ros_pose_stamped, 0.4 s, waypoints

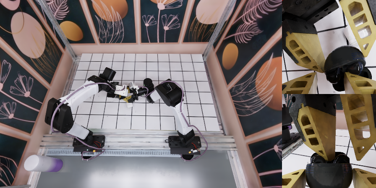R 281 87 101, -28 96 -1, 96 28 -3, 50. L 290 111 125, 22 -39 -89, -94 17 -31, 26. Camera -186 -53 947, 49 2 -87, 1 -100 -2
right_pose: {position: {x: 0.2810, y: 0.0871, z: 0.1015}, orientation: {x: -0.434, y: -0.562, z: -0.416, w: 0.568}}
right_gripper: {position: 0.0496}
left_pose: {position: {x: 0.2901, y: 0.1110, z: 0.1253}, orientation: {x: 0.603, y: -0.764, z: 0.227, w: 0.035}}
left_gripper: {position: 0.0258}

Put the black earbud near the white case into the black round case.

right_pose: {position: {x: 0.2810, y: 0.0871, z: 0.1013}, orientation: {x: -0.431, y: -0.563, z: -0.416, w: 0.569}}
right_gripper: {position: 0.0369}
left_pose: {position: {x: 0.2879, y: 0.1218, z: 0.1409}, orientation: {x: 0.606, y: -0.761, z: 0.231, w: 0.034}}
left_gripper: {position: 0.0261}
